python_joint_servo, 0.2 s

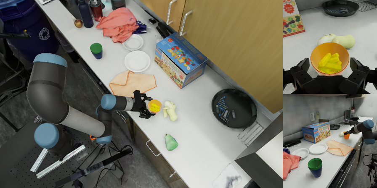R joints -228 -71 138 -213 -84 -4, 489 -299 68, 64 -54 -55, -64 -77 0, 85. Camera 106 -534 1120, 34 29 -89, 64 -76 0
arm.servo_j([-3.974, -1.246, 2.411, -3.719, -1.460, -0.076])
arm.gripper.move(0.085)

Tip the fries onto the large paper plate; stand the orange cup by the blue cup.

arm.servo_j([-3.977, -1.113, 2.414, -3.951, -1.449, -0.066])
